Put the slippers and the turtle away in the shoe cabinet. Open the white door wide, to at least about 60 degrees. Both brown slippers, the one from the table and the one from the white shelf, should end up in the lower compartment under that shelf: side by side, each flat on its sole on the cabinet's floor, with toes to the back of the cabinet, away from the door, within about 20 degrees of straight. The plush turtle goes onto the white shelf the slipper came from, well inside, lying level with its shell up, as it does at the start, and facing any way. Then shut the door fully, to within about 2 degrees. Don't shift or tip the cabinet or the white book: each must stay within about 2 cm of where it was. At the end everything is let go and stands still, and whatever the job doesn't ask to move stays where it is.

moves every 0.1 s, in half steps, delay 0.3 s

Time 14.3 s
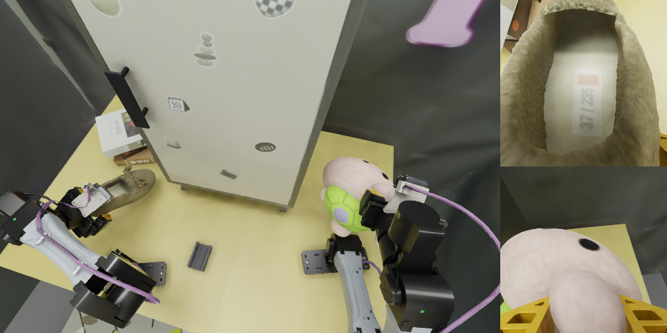C560 R576640313520540589596509474035 L394682325513579560564540434073

R535452449535480511490 L509462471483520537490
R539452451537470515490 L513456469484526543490
R544452454538470520490 L511452467486528545490
R539456466534470523490 L501464470489516533490
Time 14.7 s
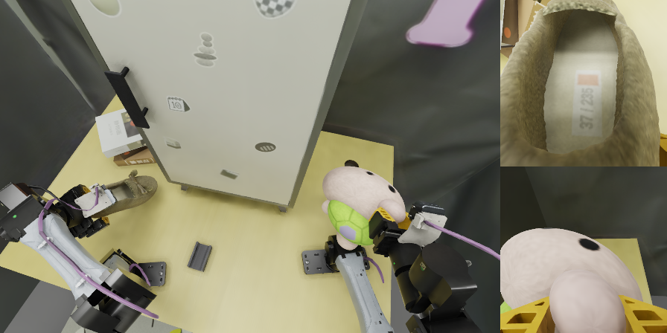C560 R576638303504530595599510492035 L397678322508584553548543424073

R534460475530468525490 L490476477492504523490
R522460484524466526490 L485484485495496516490
R515460487522462526490 L485484493499496512490
R501460492516460526490 L486482495501496512490
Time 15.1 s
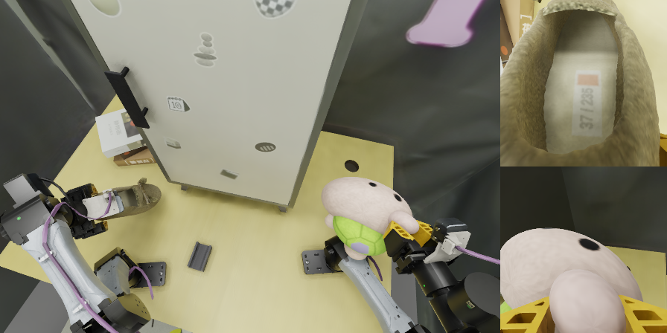C560 R580637297476520595597515521035 L401674318503588548531544416073

R490460495514456527490 L486482497501496510490
R478460496508456527490 L488484497501496510490
R474458498506458527490 L492488499501496506490
R478458498504468524490 L496494500
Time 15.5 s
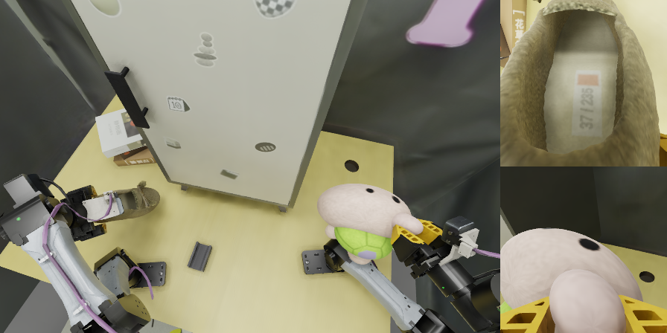C560 R579638298454518587589518543035 L400673318500588547530545416073

R478460500502476522490
R480460504500482520490
R477460506500482518490
R477458510500482518490
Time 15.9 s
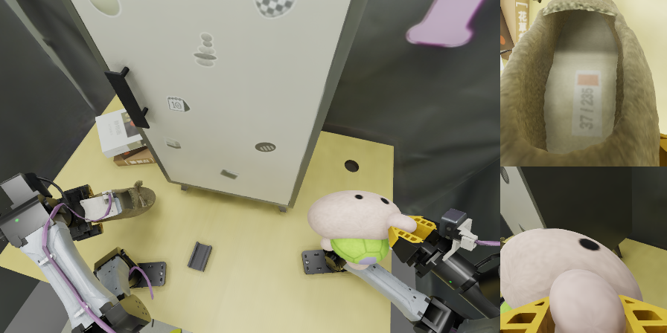C560 R576638297440518578580521557035 L399672317497588547529545416073

R475458512499484516490
R475456512499486516490
R479454510498490518490
R481454510500494516490
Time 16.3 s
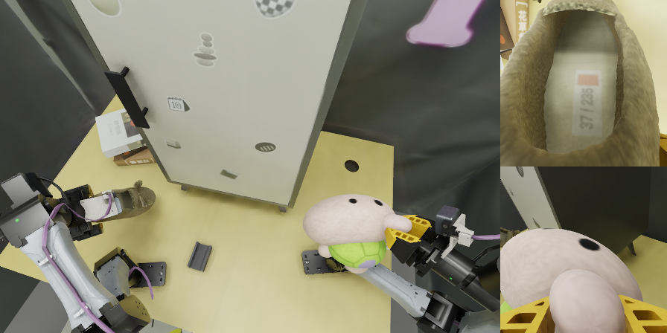C560 R574639297432520571573523564035 L399672317497588547530545416073

R483452510502498516490
R485452511502500516490
R487452511502500516490
R487452511502500516490
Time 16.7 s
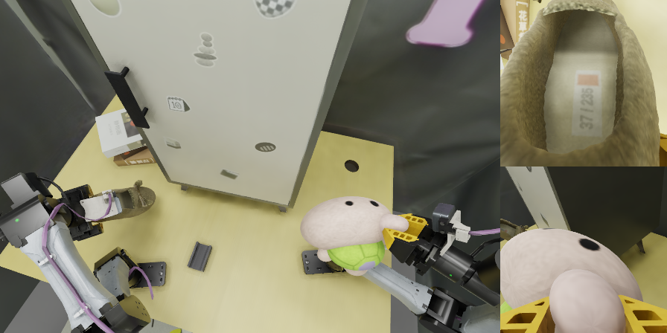C560 R573639297430521568571524566035 L399672317497588547530545416073

R489452511504500516490
R493454507506500517490
R500458502508500517490
R502468500509502513490
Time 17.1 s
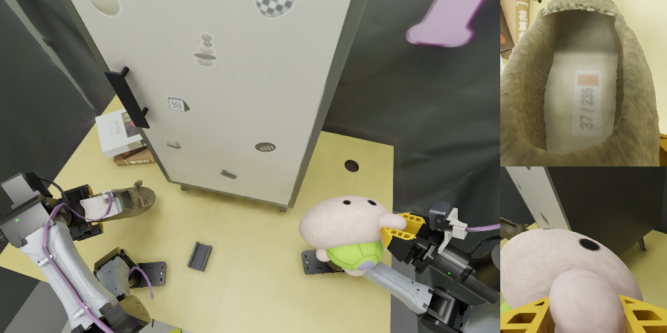C560 R572638298430523567571526565035 L399672317497588547530545416073

R502478500507502509490
R500490502
hold
hold
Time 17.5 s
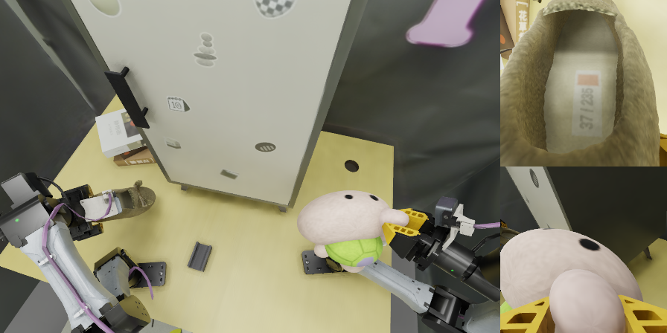C560 R571633299428516568569529566035 L399672317497588547530545416073

R502506500
R502506498
R502506498
R502506498
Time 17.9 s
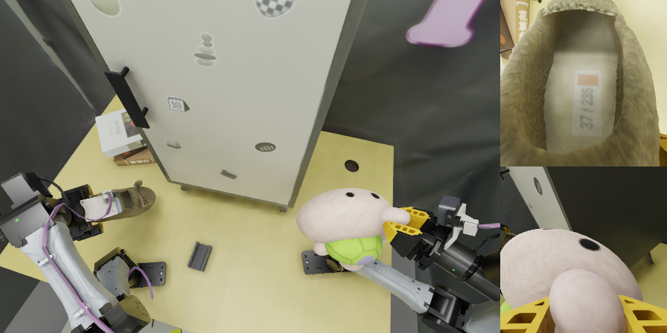C560 R571632299428515568569529567035 L399672317497588547530545416073

R502506498
R500506498
R500506500
R500506500
R502506500
R502504500
R502504498
R482508504492484497490
R461510510484470495490
R442512515479458492490
R428508515473454491490
R416506514469456489490
R409502512469458489490
R403500503469460491490
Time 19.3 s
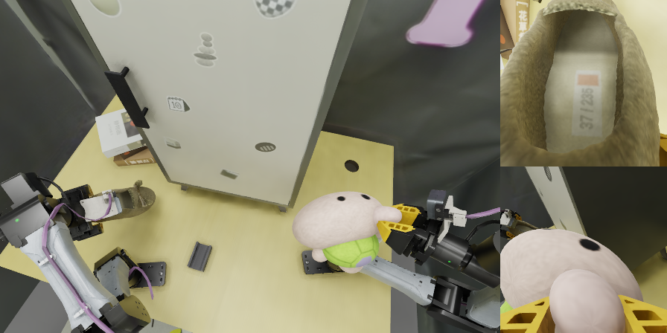C560 R565636301417524550556531577035 L399672317497588547530545416073

R400498497471464493490
R420494495476476496490
R421496489478482496490
R419500484478486496490
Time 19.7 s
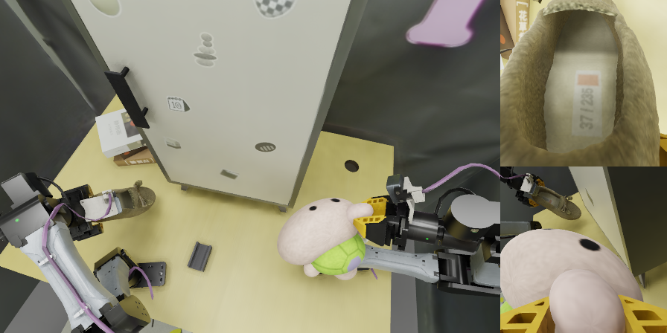C560 R553639302411537528542537583035 L399672317497588547530545416073

R412506480476484494490
R406514475477486492490
R406518473476490494490
R406522475476496494490
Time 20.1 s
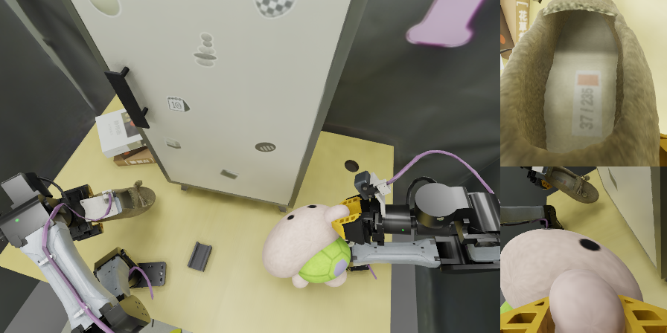C560 R542641300412544515535542584035 L399672317497588547530545416073

R430510479480498498490
R429512481482502498490
R429520481482504498490
R421534487480510494490
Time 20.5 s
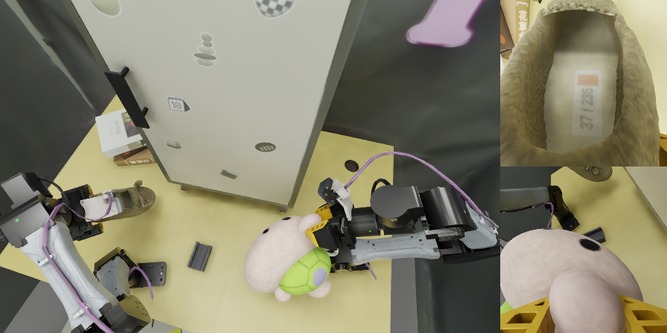C560 R529647297415553507536546581035 L399672317497588547530545416073

R434528498484514495490
R436528498484518497490
R434530494484520499490
R429542491482524496490
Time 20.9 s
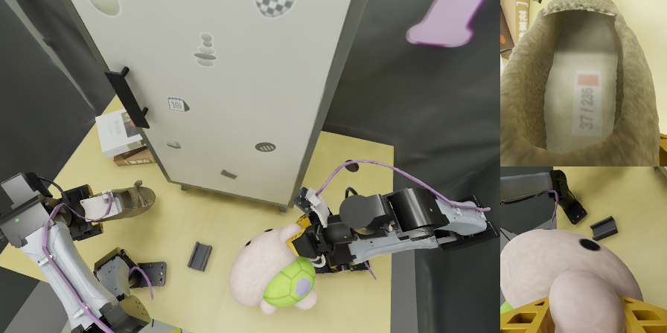C560 R520654293419558501537550578035 L399672317497588547530545416073

R440534492486520497490
R445536491488524499490
R445536489488528501490
R441548482488530499490
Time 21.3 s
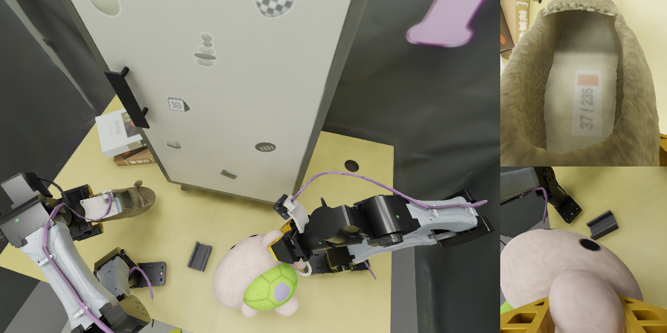C560 R510663291423563504547553571035 L399672317497588547530545416073

R451540491490528499490
R455542490490532501490
R457544486490534503490
R454552478490536501490
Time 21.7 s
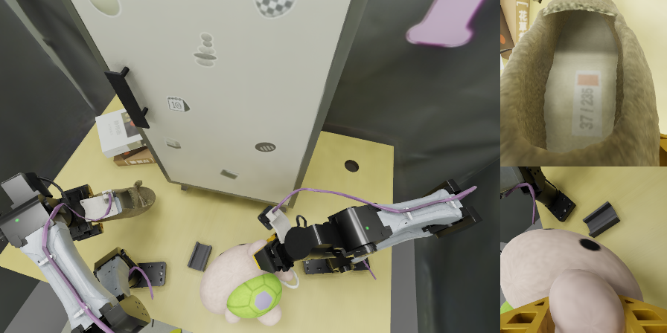C560 R503671287427567507554553565035 L399672317497588547530545416073

R463540486494532501490
R467546489494532503490
R473546489495532506490
R473552485495530506490
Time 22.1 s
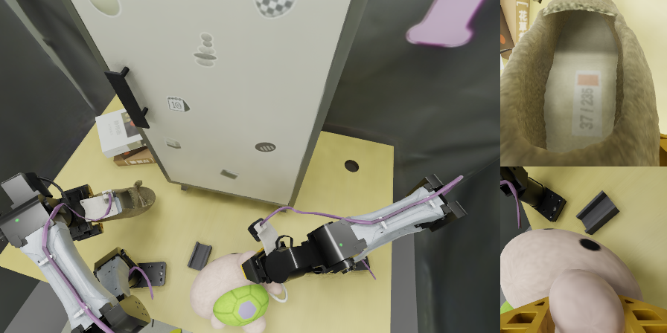C560 R497681283430571512564553556035 L399672317497588547530545416073

R477546490498528504490
R482536496499524506490
R486528501501520506490
R492526503502516504490
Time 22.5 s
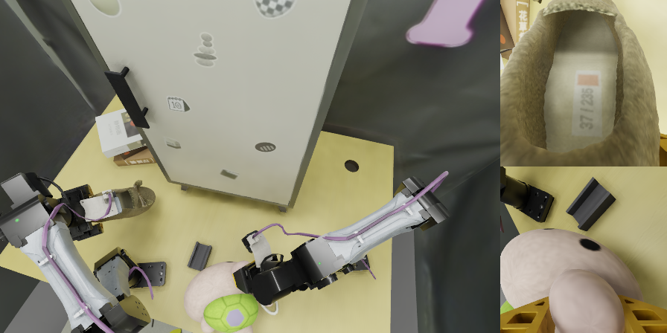C560 R494691279433572518570554547035 L399672317497588547530545416073

R495526506504514502490
R497522506504512502490
R499520506506512503490
R499520506506510501490
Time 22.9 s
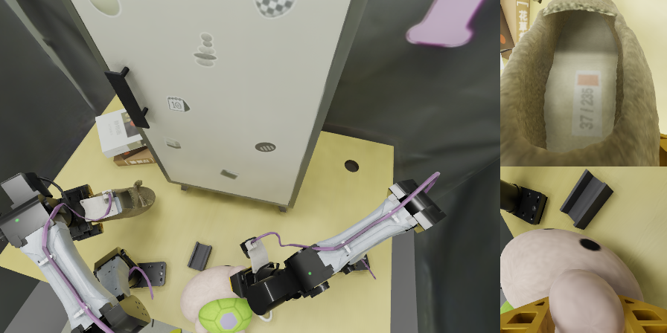C560 R492695278432571520571556542035 L399672317497588547530545416073

R499522506506510501490
R501522506508510499490
R503518508508508499490
R503510510508508499490
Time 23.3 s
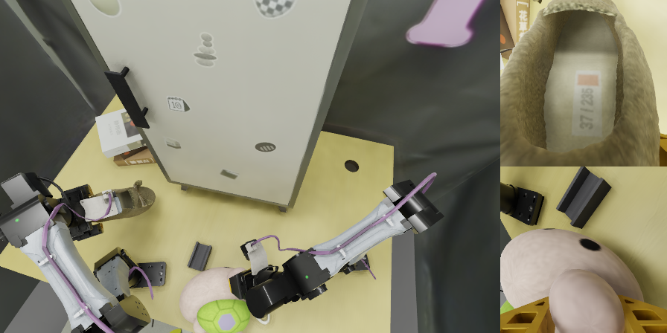C560 R492697278432571520571557541035 L399672317497588547530545416073

R505508513508508499490
R505508513508508499490
R505508513508506499490
R505508513508506497490
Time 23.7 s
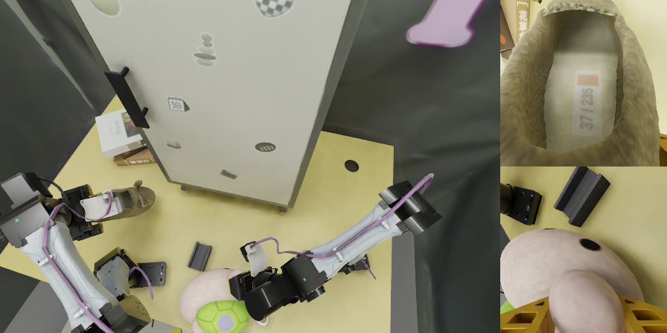C560 R491698277432570521572557540035 L399672317497588547530545416073

R507508511508506497529
R505506509506504497529
R507504507506502497524
R508506505
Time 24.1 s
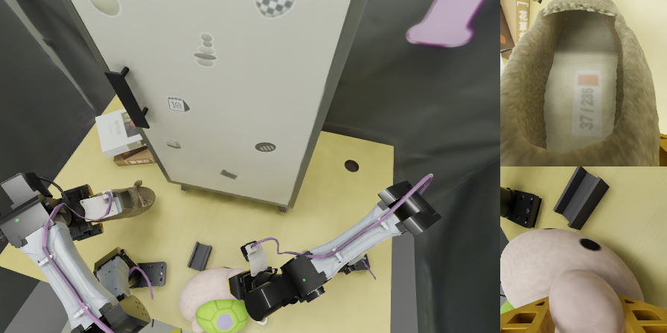C560 R491698278432569524572558539050 L399672317497588547530545416073

R508506503
R506506501503498494500
R506506501503498494500
R506506501
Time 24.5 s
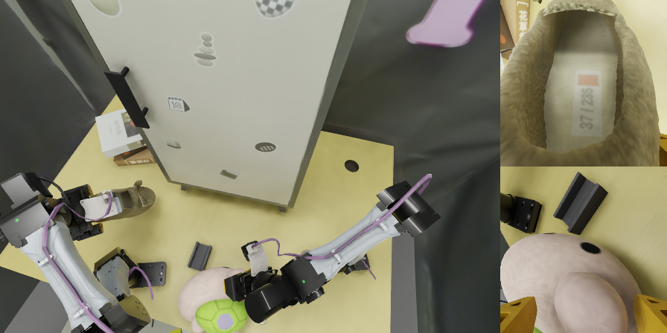C560 R491698279432568525572558539062 L399672317497588547530545416073

R504502500
hold
hold
hold
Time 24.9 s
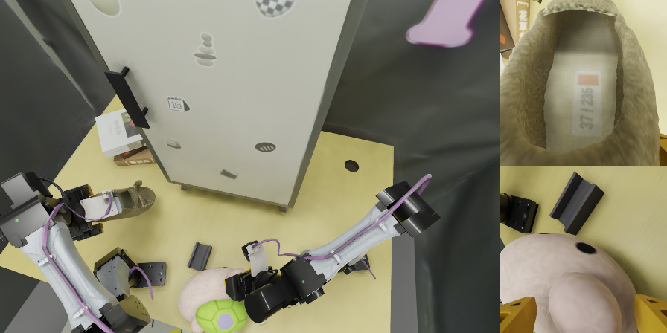C560 R492699279433570526573556539062 L399672317497588547530545416073

R498498496
R498498496
R498498496
R498498498
